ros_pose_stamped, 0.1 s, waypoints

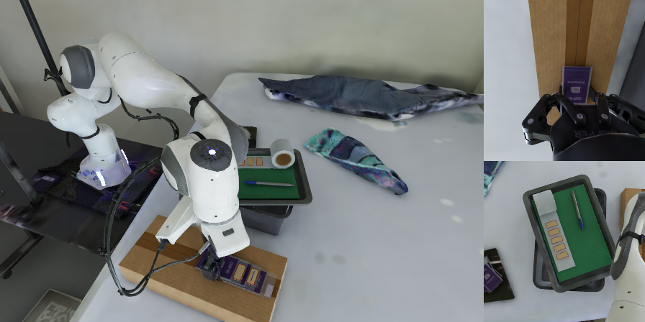R 642 -340 88, -1 1 -100, 3 100 0, 62. Camera 805 -671 714, -25 73 -64, 95 32 0
pose: {position: {x: 0.6423, y: -0.3402, z: 0.0880}, orientation: {x: -0.015, y: -1.000, z: -0.002, w: 0.004}}
gripper: {position: 0.0615}

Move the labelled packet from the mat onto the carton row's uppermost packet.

pose: {position: {x: 0.6450, y: -0.3452, z: 0.0959}, orientation: {x: -0.014, y: -1.000, z: 0.003, w: 0.002}}
gripper: {position: 0.0612}
